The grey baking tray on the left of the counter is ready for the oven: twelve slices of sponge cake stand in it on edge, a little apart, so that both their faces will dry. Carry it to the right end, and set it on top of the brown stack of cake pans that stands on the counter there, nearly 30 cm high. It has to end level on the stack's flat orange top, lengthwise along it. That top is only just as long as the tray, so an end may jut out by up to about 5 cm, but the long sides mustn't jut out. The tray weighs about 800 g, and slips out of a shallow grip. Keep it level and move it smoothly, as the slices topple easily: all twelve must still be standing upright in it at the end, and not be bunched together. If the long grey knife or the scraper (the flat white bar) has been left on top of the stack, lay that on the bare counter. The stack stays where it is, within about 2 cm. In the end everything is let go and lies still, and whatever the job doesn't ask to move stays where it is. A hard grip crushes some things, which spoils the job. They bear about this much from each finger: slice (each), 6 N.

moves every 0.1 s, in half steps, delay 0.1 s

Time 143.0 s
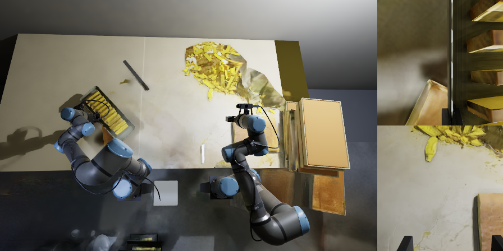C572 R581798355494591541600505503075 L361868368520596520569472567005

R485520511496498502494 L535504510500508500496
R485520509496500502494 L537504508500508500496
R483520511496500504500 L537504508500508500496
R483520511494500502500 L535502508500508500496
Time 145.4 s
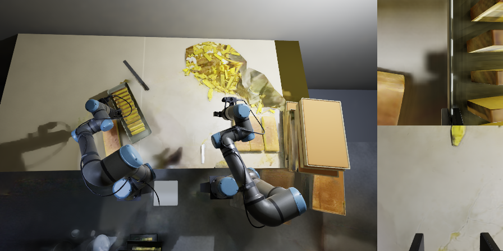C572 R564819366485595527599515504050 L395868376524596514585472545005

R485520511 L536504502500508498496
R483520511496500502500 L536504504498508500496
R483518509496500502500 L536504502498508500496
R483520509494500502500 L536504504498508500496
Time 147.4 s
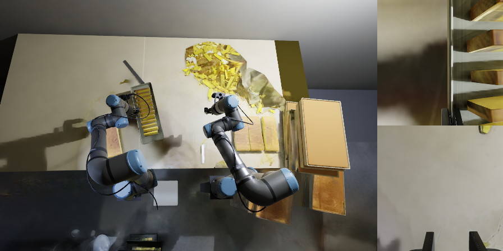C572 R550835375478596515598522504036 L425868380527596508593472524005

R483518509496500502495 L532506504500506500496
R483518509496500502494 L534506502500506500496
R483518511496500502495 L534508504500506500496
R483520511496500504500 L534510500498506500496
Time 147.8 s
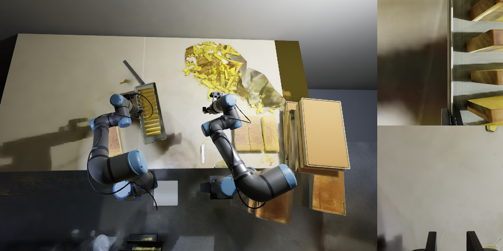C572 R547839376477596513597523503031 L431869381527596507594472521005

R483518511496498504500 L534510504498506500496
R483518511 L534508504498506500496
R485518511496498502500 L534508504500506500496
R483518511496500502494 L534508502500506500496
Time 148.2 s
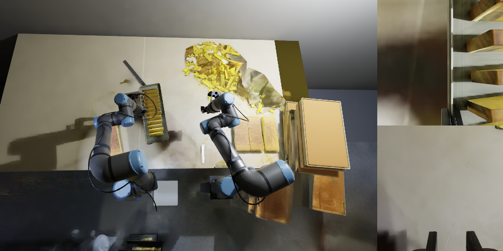C572 R544842378475596511597525503031 L437870382527596506594472517005

R483518511494500502494 L534510502500506500496
R483518511496500502494 L534512500498506500496
R483518511 L534510504500506500496
R483518511496500502500 L532510504
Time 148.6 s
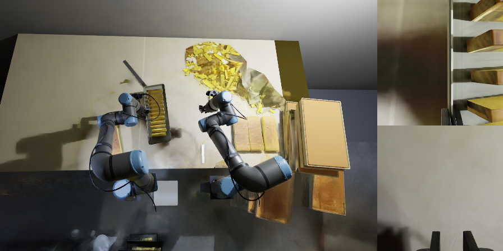C572 R541845380473596508596526503025 L443871382528596505595472514005

R483520509 L532510504500506500496
R483518509494500502500 L532510502
R485518509 L534510502498506500496
R483520511496498502500 L534512502498504500496
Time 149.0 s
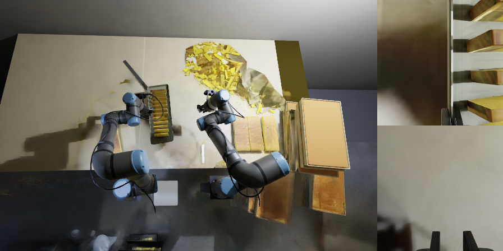C572 R538848382472596505596528502025 L448872383528596504595472511005

R483520511496498502500 L534512504498506500496
R481520511 L532512502
R483518509496500502500 L532510502500506500496
R483518509498500502493 L532512502
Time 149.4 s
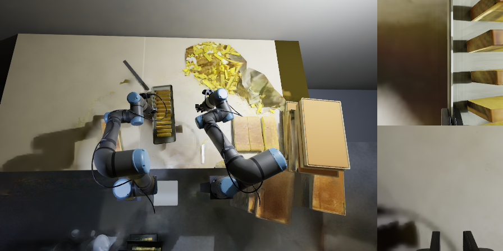C572 R535852384471596503596529502025 L454873383528596503596472508005

R482518507496500502493 L534512502500506500496
R482520507498500502493 L534512504
R482522507 L534510502500506500496
R484520507498500502500 L532510504
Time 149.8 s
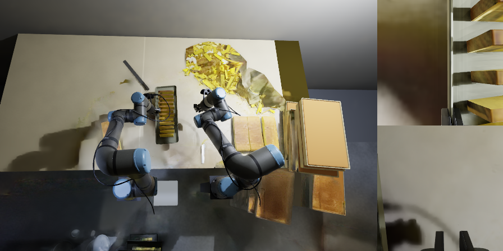C572 R532855385470595502595530502018 L460875384528596503596472505005

R484522505 L534510502500506500496
R484522503 L534512502
R484522505498500502500 L534512502
R484524503 L534512502498502500496
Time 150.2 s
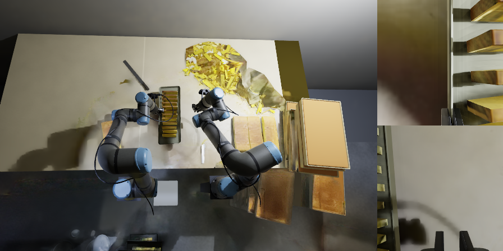C572 R529859386469595501595531501018 L465876384528596502596472503005

R484522503 L532510502
R490514503 L522508501
R492514500 L520508501
R492516500 L520508501
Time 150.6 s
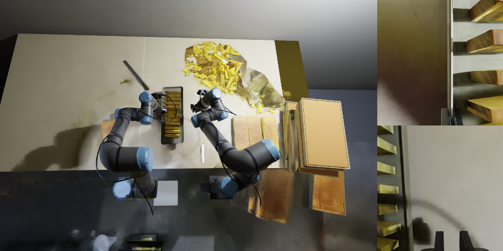C572 R528862386469595500595531501018 L470877385528596501596472502005

R490520499 L526508500
R490518499 L522508501500502500496
R490516499 L522508503
R492514500 L518508501
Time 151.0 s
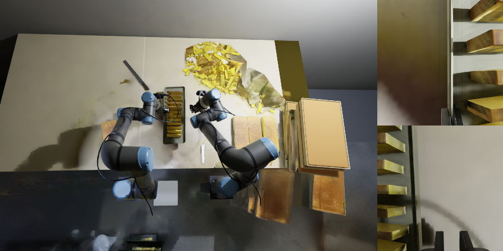C572 R526865386469595500595531501018 L474878385528596501596472501005

R494514500 L518506501
R494512500 L516506499
R494512498 L516506499
R494510498 L514506499
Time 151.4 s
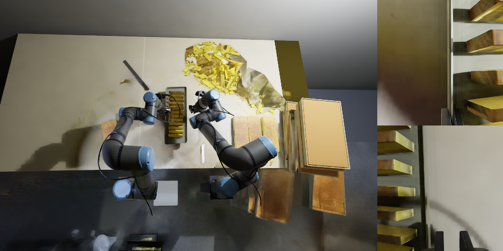C572 R525867386469595500595531501018 L476879385528596501596472501005

R496510498 L512506501
R496508500 L510506501
R496508500 L510506499
R496508500 L510504499
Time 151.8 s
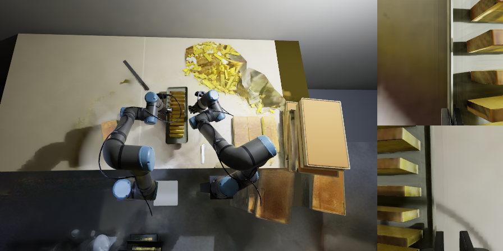C572 R524868386469595500595531501018 L478879386528596501596472501005

R496506500 L510504499
R496506498 L508504500
R496506498 L506506498
R498506498 L506506500
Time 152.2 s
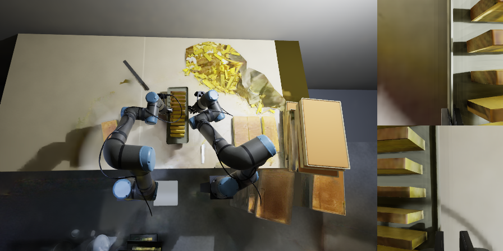C572 R523869386469595500595531501018 L479879386528596501596472501005

R498506500 L506506500
R498508500 L508506500
R496508500 L506504500
R496508500 L506504500
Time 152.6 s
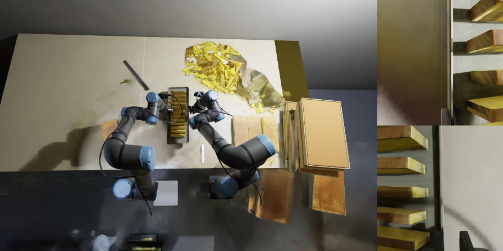C572 R523870386469595500595531501018 L480879386528596501596472501005

R496506498 L506504500
R498506498 L506504498
R498506498 L506504500
R498506500 L506504500
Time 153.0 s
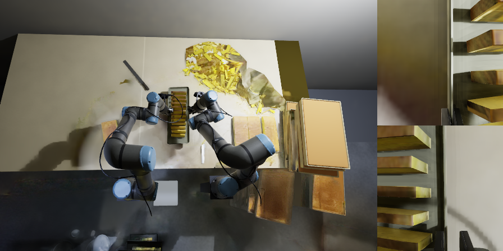C572 R522870386469595500595531501018 L480880386528596501596472501005

R498504500 L506504500
L504504498
L502504498
L502504498
L502504498
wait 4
R498506500
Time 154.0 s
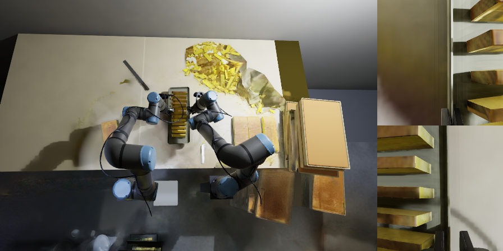C572 R522871386469595500595531501018 L481880386528596501596472501005

R496510498
R494516498
R494518498498498500500
R494520498
R494516498
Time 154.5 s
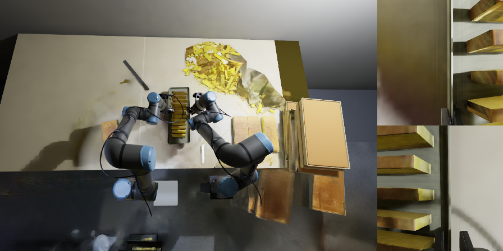C572 R521874386469595499595531501018 L481880386528596501596472501005

R494514498
R496510498
R496510498
R498510498
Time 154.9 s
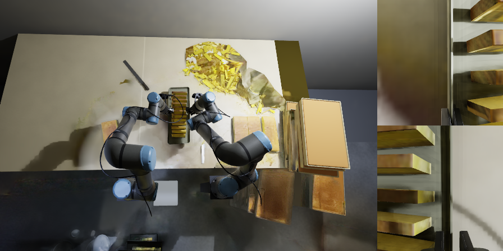C572 R520876386469595499595531502018 L481880386528596501596472501005

R498512498
R498510498
R496508500
R498508500
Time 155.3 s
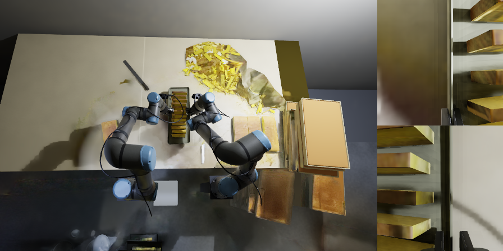C572 R520878386469595499595531502018 L481880386528596501596472501005

R498508500
R498506500
R498506498
R498506498
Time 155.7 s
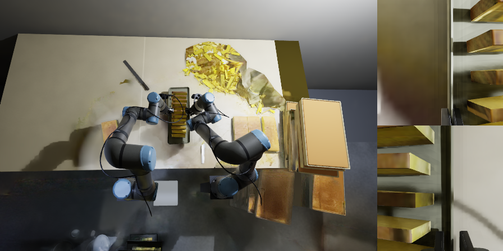C572 R519879386469595499595531502018 L481880386528596501596472501005

R498506498
R498506500
R500504500
R500506500
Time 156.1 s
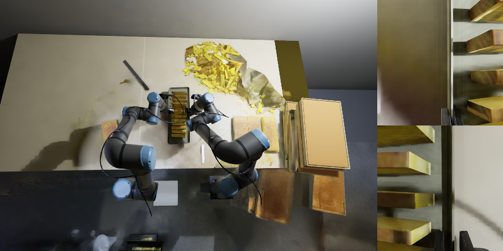C572 R519880386469595499595531502018 L481880386528596501596472501005

R500504500
R500506498
R498506498
R498506498
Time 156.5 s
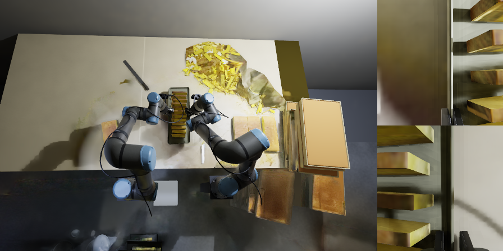C572 R519881386469595499595531502018 L481880386528596501596472501005

R498504500
hold
hold
R500502500500500500483
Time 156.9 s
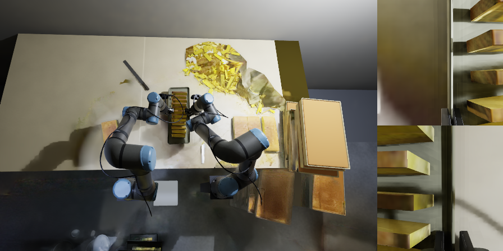C572 R518881386469595499595531502018 L481880386528596501596472501006

R500502500500500500482
R500500500500500500483
hold
hold
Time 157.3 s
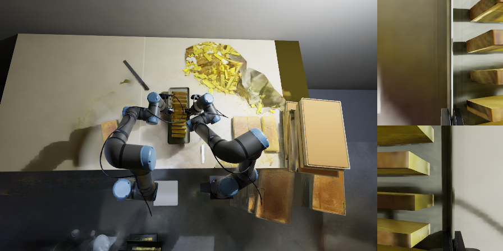C572 R519881386469595499595531502005 L481880386528596501596472501006

hold
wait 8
L500500500500500500514
L500500500500500500512
L500500500500500500512
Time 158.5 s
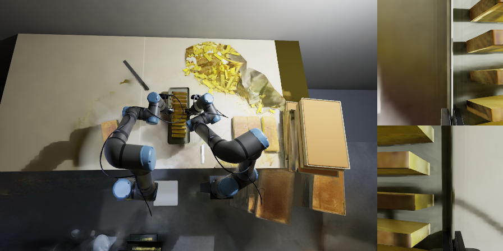C572 R519881386469595499595531502005 L481880386528596501596472501016

hold
hold
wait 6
L496490500
L494480500
